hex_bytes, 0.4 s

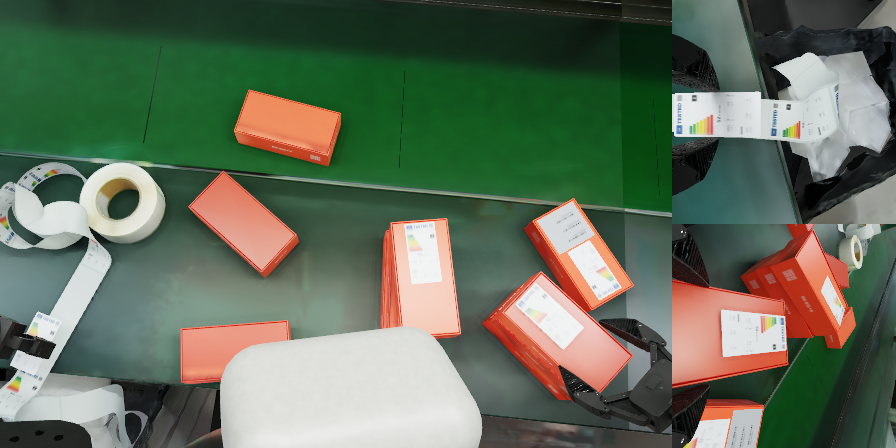R 365 969 97, -57 58 58, 72 0 70, 92. L -503 1061 106, 1 100 -1, -93 1 37, 46. Camera 1126, 0 96 28, 100 0 0

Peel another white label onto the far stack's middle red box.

80080080080080080000056B64A3EA8028004C39D3
